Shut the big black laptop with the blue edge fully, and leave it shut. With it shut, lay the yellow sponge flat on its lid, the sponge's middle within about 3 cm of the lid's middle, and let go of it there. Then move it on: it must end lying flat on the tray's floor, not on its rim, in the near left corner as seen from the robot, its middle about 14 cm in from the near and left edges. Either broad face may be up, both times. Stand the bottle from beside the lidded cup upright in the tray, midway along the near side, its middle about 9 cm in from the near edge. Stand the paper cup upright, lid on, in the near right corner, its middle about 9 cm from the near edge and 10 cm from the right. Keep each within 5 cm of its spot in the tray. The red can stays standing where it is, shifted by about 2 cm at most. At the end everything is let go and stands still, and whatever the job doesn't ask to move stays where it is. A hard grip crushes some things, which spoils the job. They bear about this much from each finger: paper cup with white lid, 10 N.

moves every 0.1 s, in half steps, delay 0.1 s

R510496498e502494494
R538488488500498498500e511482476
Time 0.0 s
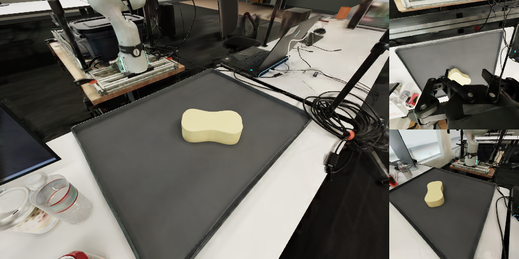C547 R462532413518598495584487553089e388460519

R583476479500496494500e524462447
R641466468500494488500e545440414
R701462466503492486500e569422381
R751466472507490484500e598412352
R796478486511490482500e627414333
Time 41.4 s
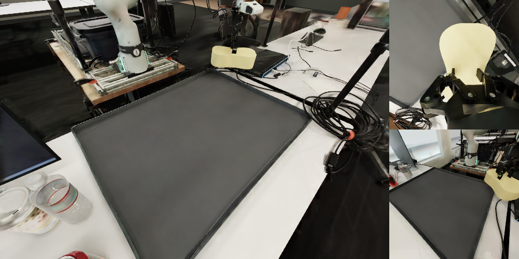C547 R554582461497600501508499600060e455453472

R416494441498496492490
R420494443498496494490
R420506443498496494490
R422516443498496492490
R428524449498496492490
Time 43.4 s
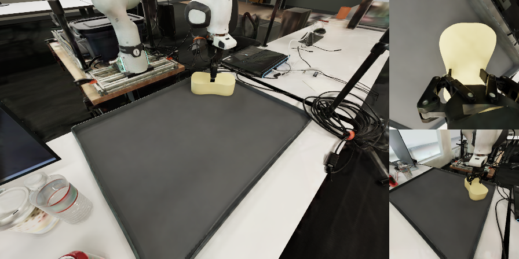C547 R527606436498600501509499600080e456454463

R498506502498494496505
R498506502498496496500
R496506504
R496504504
R496502504
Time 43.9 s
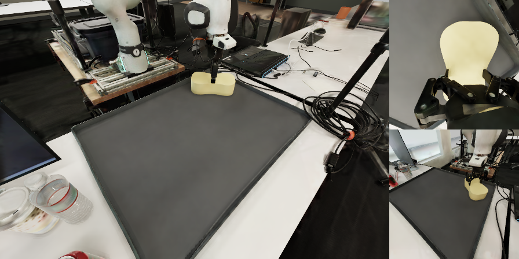C547 R527606436500600500507500600089e456454463

R496500504
R496500504
R496500504
R496460504
R496422504
R496382504
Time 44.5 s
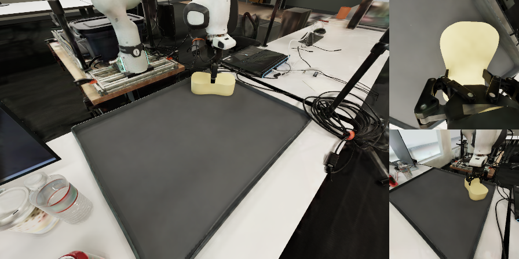C547 R527606436500600500507500600089e455454463

R496354504
R496378504
R494414504
R492454506
R490480508
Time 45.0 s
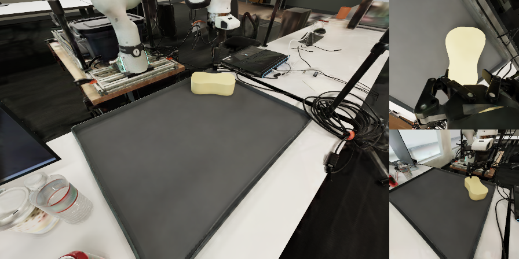C547 R528589436501600498506502600089e444448469

R492488508
R496488508
R500486506
R502486504
R502488502
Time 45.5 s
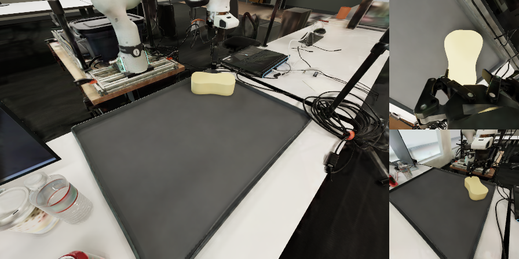C547 R527588437500600500508500600089e442448469

R504492500
R504496500
hold
R502502500
R502504500
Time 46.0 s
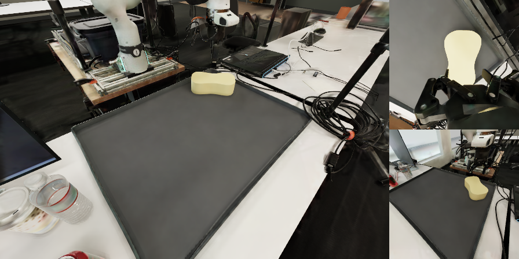C547 R527587437500600500507500600089e441447470

R502504500
R502504500
R502504500
R502504500
R502504500
R502504500
R502504500
R502504500
R504502500
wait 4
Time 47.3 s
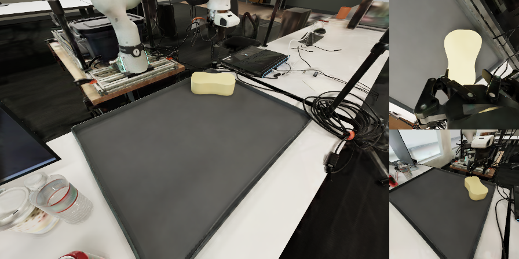C547 R527587437500600500507500600089e442447469

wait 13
R498500494498498500500e500500498
R497500478496496502500e504502494
R492502452492490504500e508504488
R487504418488484508500e515508479
R477506383485478515500e523512467
R468508349481472521500e528516457
R457508320477468525500e534520449
R444508296473466531500e536524439
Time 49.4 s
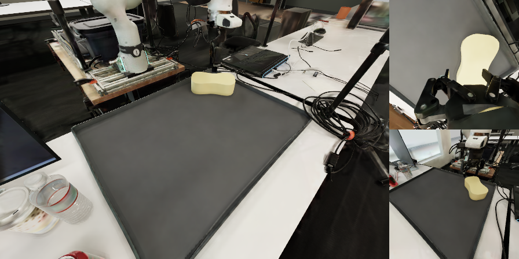C547 R524587421495599491496509600089e443449466

R429508277471464535500e535528433
R412504261472464541500e533532425
R394498248472464547500e529536419
R375492241470464551500e523540415
R408494314480474539500e517532435
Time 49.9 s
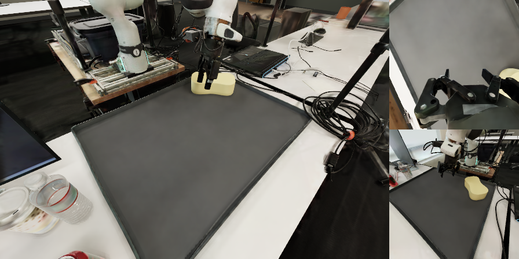C547 R508586380477593470471523593089e447453455

R396490314480476541500e511534433
R380480307480474549500e507536432
R349466280476472557500e501540424
R383476331484480543500e500532440
R371472331486482545500e495536436
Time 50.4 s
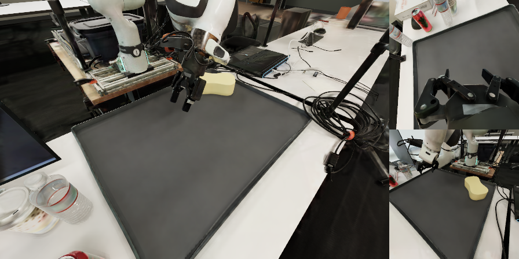C547 R485582344459577452450525583089e448458444

R363464333486480551500e491538436
R345452324484480557500e487540432
R335450325484482559500e481542431
R339452340488486555500e479542435
R358456366490488550500e480540441
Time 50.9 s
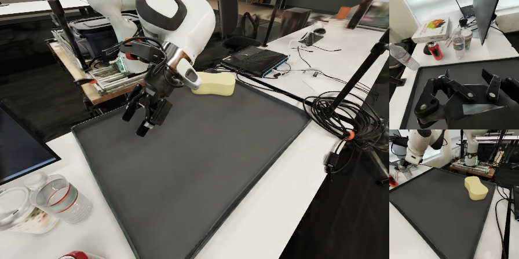C547 R457573313443556440435514575089e445463433

R383462391494490542500e484534451
R415468417495492534500e488528462
R444478444497494526500e493522474
R471488467497496516500e497514482
R487496481498496510500
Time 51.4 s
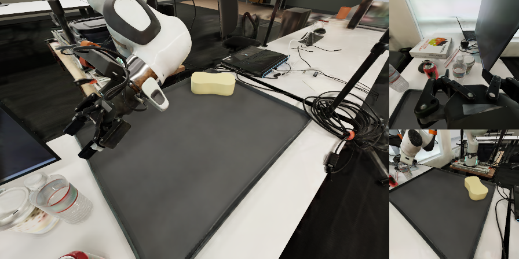C547 R437566297435540435430502571089e442468426

R494500488500498506500
R494500492
R494500492
R494500494
R494500494
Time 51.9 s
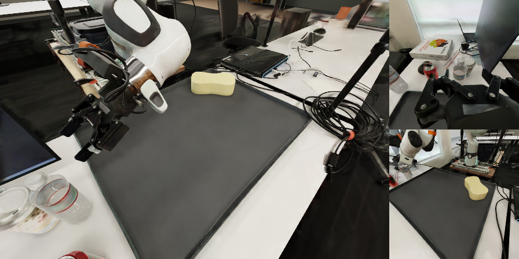C547 R437566295435539435429501571089e442468425

R496502496
R498502496
hold
hold
hold
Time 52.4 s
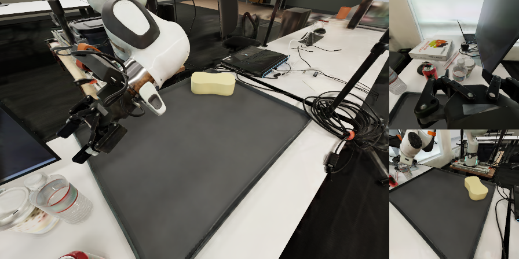C547 R436566295435538434429500571089e442469425

hold
hold
hold
hold
hold
R491510476500500500489
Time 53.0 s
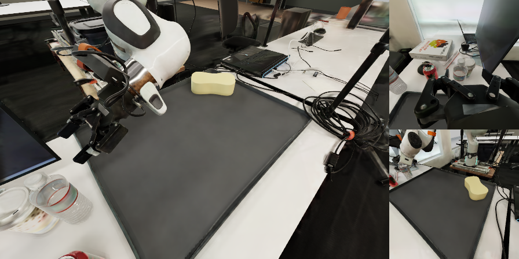C547 R436566295435538434429500570089e442470424

R484520451500500500489
R471530431500500500491
R465540419
R463544423
R463542429
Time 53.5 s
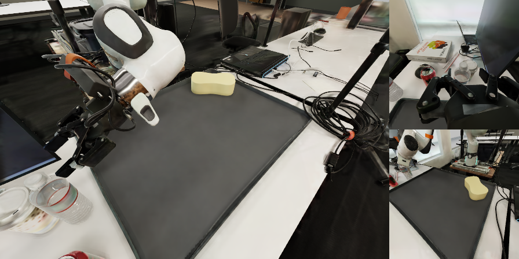C547 R431569288433537436430499572077e441474420

R470534441
R476526449500494498500
R482520461500494498500
R487516469500494498500
R493510480
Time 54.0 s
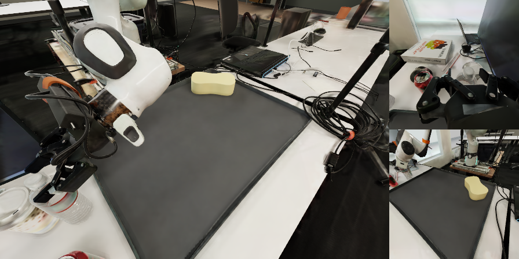C547 R424574279433537436431499572077e439481414

R498506488
R502504492500494498460
R504504494500494498460
R506504494500496498460
R504504494500496496460
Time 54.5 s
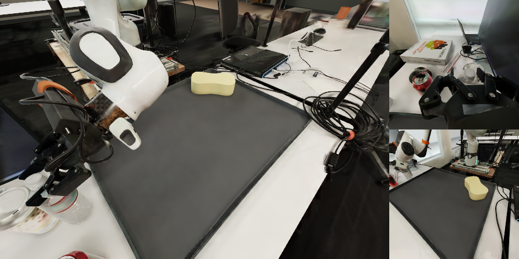C547 R423574278433537435430499572061e438482413

R504504496500496496460
R504504496500496496460
R504504496500496498462
R506504498500498498468
R508504502500498500469
